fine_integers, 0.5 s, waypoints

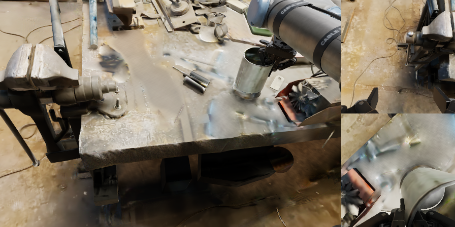R 543 -604 134, -10 -8 -99, 70 70 -12, 5. L 375 366 369, 46 -3 -89, 1 -100 3, 87. Camera 76 0 699, 52 -28 -81, -29 -95 14
54265,-60419,13370,-11794,-28425,1643,454,37508,36588,36942,30225,282,7357,8736

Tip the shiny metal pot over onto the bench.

54494,-60499,12962,-11870,-28592,1449,0,37508,36588,36944,30225,281,7357,8740
